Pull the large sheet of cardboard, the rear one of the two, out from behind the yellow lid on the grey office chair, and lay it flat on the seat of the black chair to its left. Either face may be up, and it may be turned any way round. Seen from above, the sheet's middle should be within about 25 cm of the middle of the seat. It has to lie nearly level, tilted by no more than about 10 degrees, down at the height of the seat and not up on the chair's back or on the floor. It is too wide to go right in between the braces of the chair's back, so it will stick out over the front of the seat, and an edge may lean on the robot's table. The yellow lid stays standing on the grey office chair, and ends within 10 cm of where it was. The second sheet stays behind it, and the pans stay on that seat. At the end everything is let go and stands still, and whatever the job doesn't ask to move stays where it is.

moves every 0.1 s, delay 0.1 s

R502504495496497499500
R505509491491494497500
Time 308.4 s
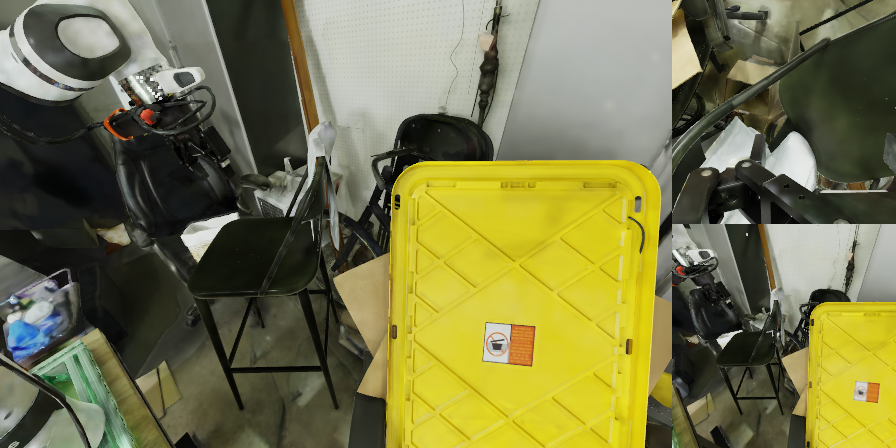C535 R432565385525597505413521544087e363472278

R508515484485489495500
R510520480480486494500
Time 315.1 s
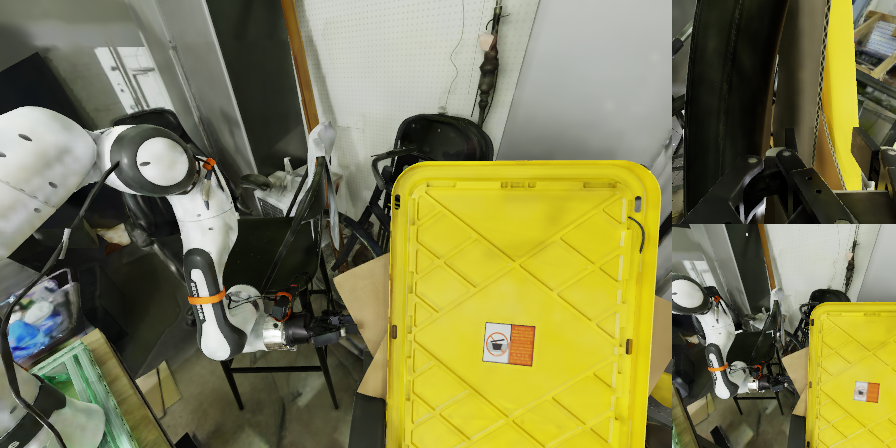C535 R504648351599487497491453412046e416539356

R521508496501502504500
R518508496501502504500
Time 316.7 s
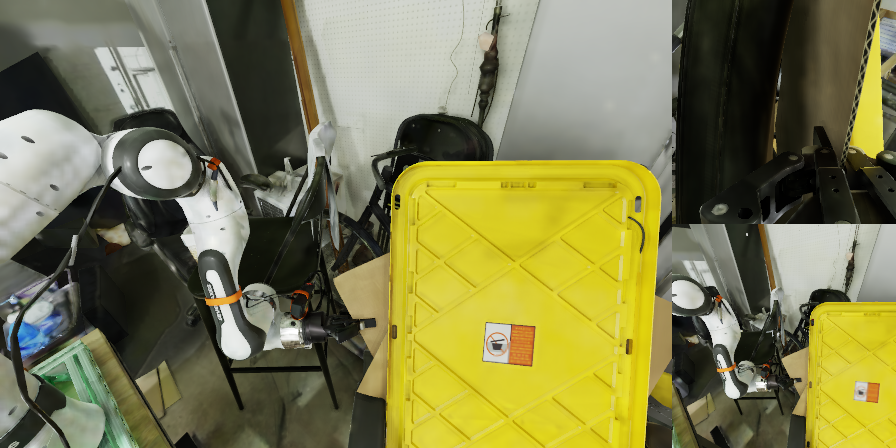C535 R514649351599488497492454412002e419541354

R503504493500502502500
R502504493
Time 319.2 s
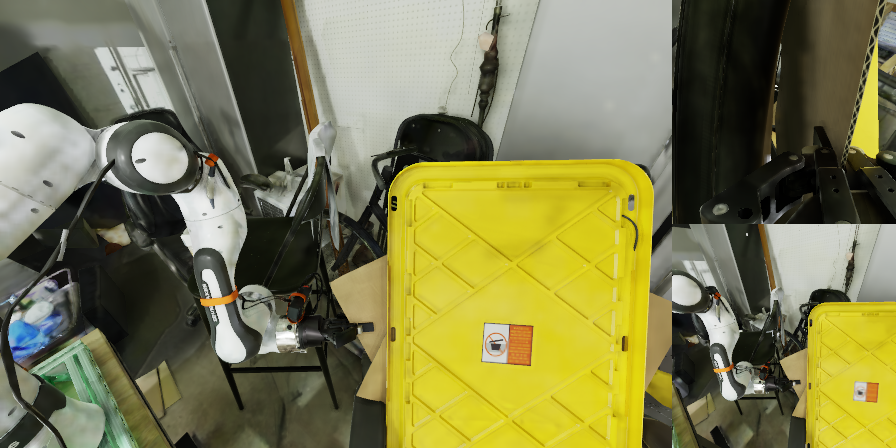C535 R511649348600492499495452412002e419537353

R454448505505497504497
R450439511505498504497
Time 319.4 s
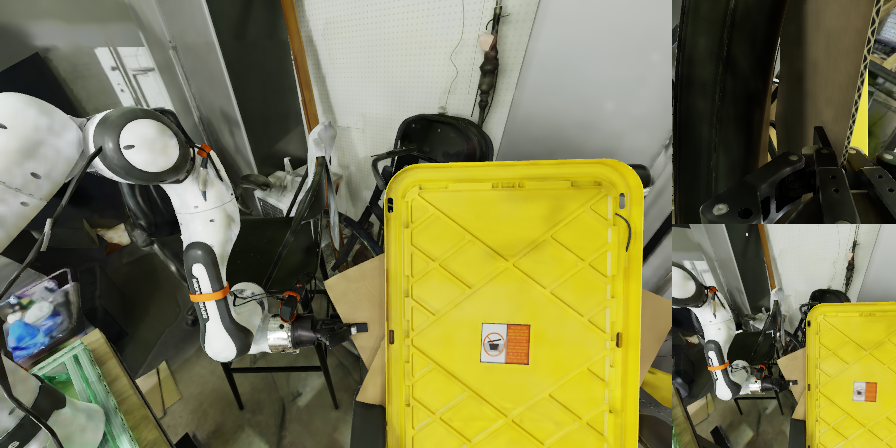C535 R507646347600495499497452412002e417531352

R447432515505498504497
R454442513504498502497
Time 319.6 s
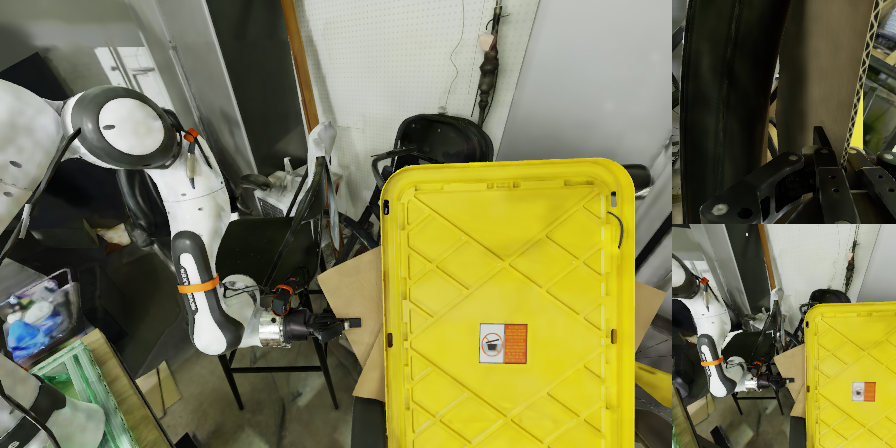C535 R503641348600498499499453412003e415524351

R450438516503499501497
R446435517503500501497
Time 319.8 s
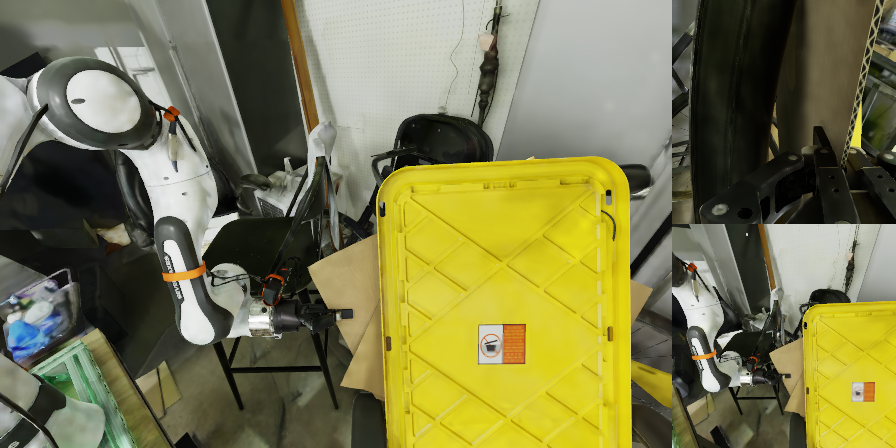C535 R499635349600501500500455411003e412516349

R455445514
R451437521504499500497
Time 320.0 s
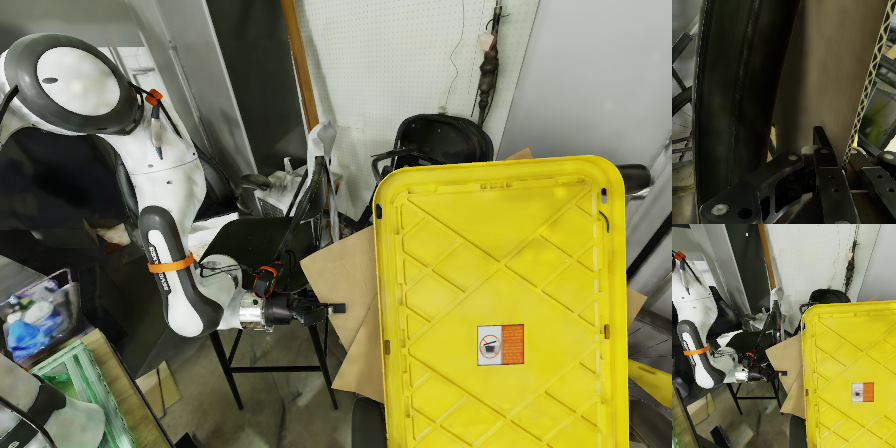C535 R495631349600503498500453412003e409511347

R457444523505498499497
R451434531506498499497
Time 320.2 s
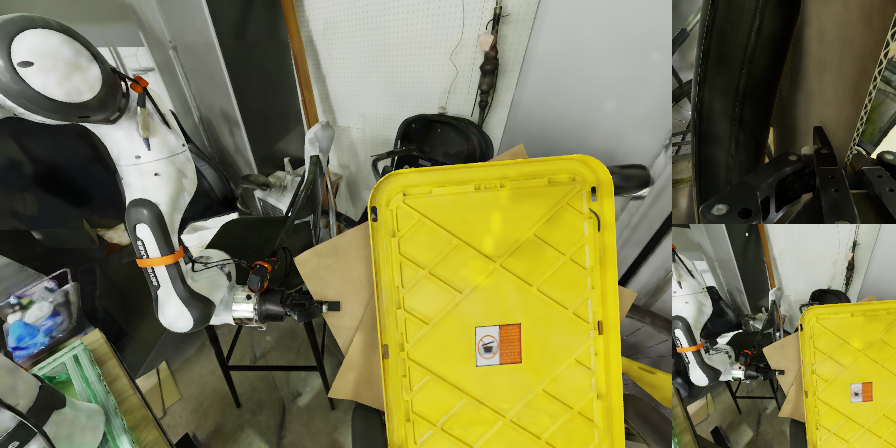C535 R492628349600505497500451413003e407507345

R500500500500500500497
R500500500500500500497
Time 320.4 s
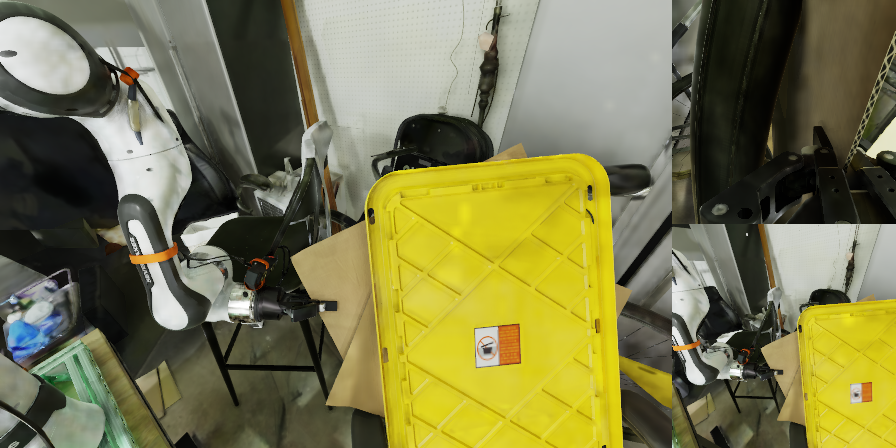C535 R492628347600507496500450413003e407505344

R497495504
R495494503
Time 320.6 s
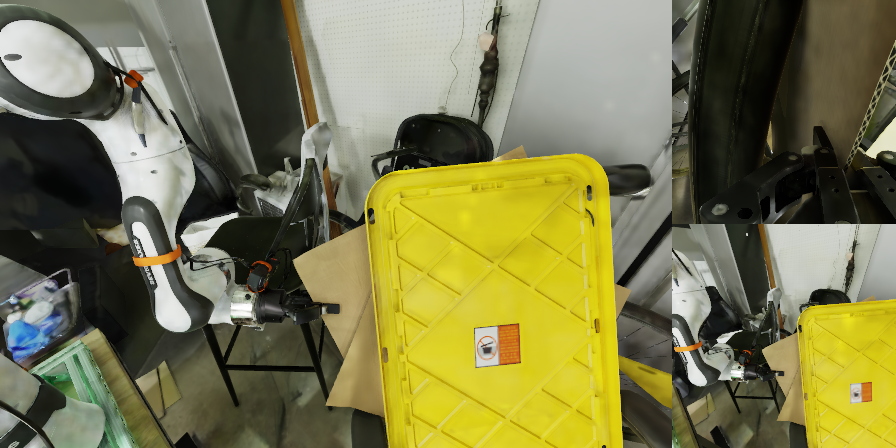C535 R493629347600508496500450413003e408505344

R495494502
R494494502
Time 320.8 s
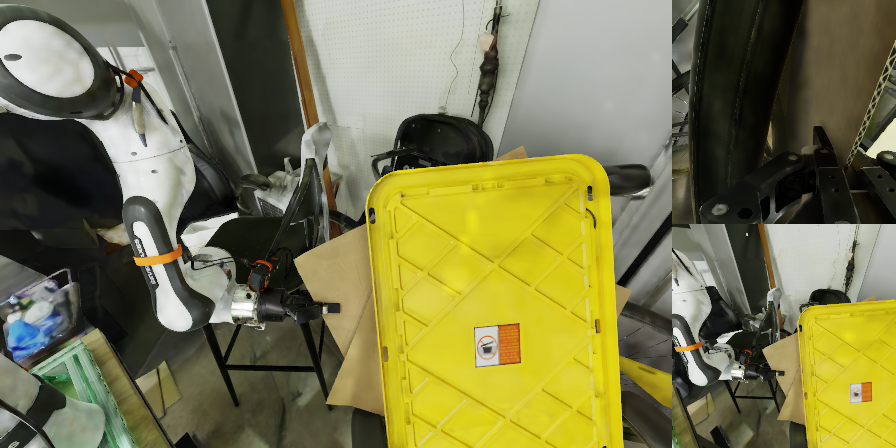C535 R493629348600508496500450413003e408505344

R494494501
R494494501
R494493498502499498497
R493493495503497496497
R493491491504496495497
R493490488505494493497
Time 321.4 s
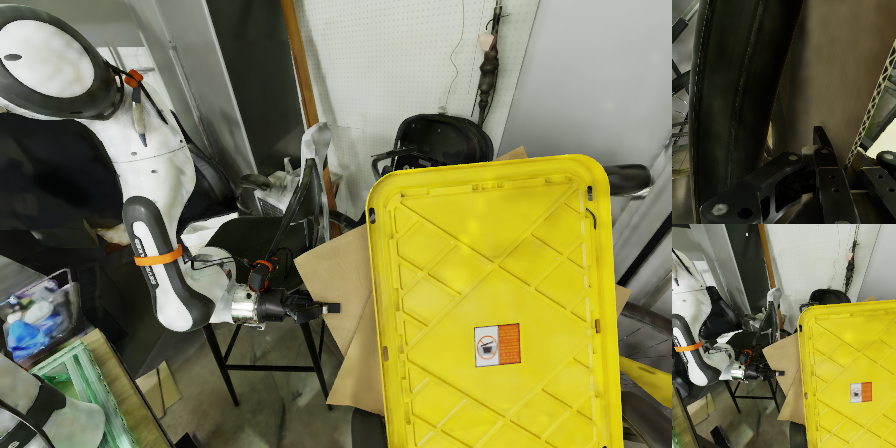C535 R493629347600508496500450413003e408505344

R494489486506493492497
R495488484507493491497
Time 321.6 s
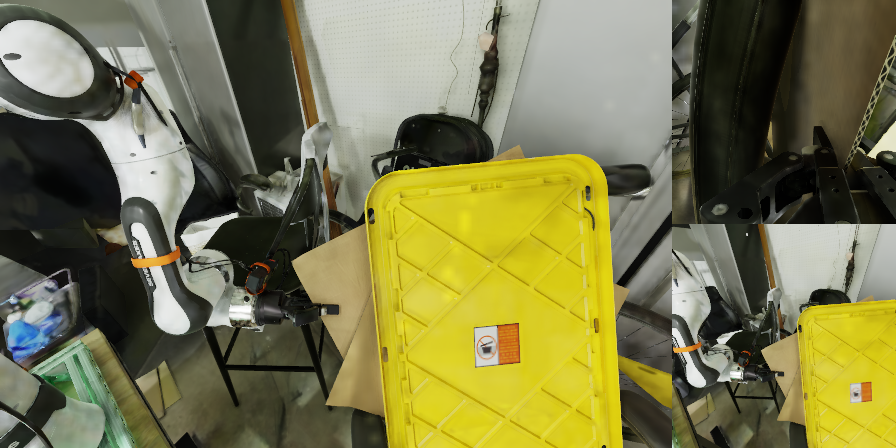C535 R492629346600507498502451413003e408506344

R497486483508493490497
R499483483508493489497
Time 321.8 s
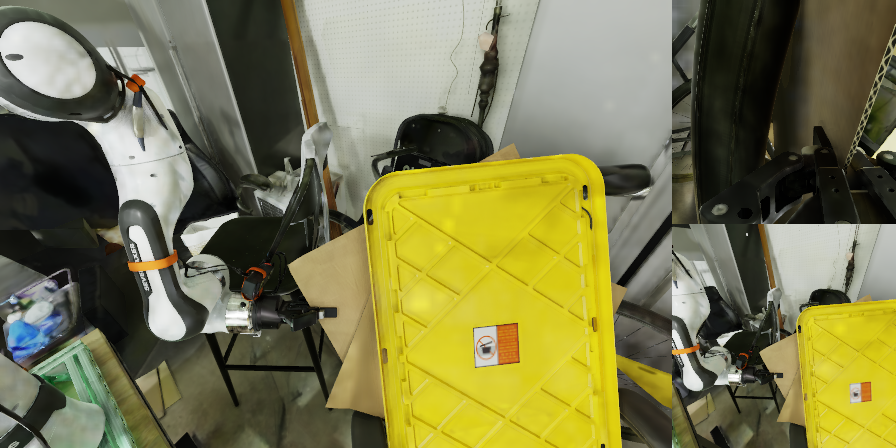C535 R491629344600506501504453412003e408506345

R500481484508493488497
R500479486509493488497
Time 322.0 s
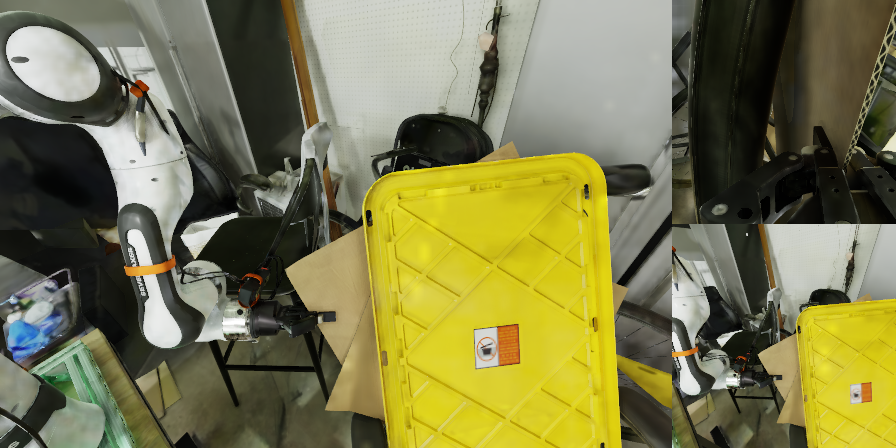C535 R491629342600504503505454411003e409507345

R499477487509493488497
R498475487508492488497
